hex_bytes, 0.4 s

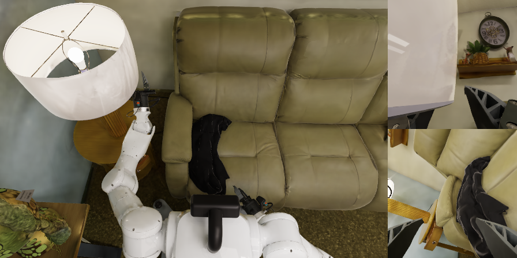R 221 1267 363, -48 14 86, 46 88 11, 85. L -269 848 797, -9 -55 83, 99 -1 10, 34. Camera 1336, -1 86 51, 100 1 0

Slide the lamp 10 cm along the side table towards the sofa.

8008008008008008000007FD8027F27F1807800927
